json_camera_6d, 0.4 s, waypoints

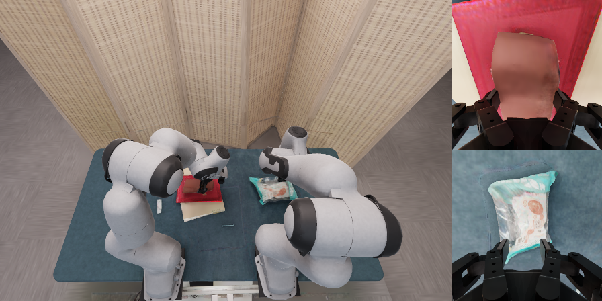R 259 118 1098, -1 57 82, 5 82 -57, 42. L -139 184 1207, -39 54 74, 4 82 -57, 68. Camera 1159, 1 -57 -82
{"right": {"position": [0.259, 0.118, 1.098], "rotation": [0.999, -0.035, 0.039, 0.051, 0.820, -0.570], "gripper": 0.042}, "left": {"position": [-0.139, 0.184, 1.207], "rotation": [0.918, 0.194, 0.346, 0.042, 0.820, -0.571], "gripper": 0.068}}

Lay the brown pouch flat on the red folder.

{"right": {"position": [0.259, 0.118, 1.097], "rotation": [0.999, -0.034, 0.039, 0.050, 0.821, -0.569], "gripper": 0.042}, "left": {"position": [-0.139, 0.192, 1.221], "rotation": [0.919, 0.193, 0.345, 0.040, 0.822, -0.568], "gripper": 0.028}}
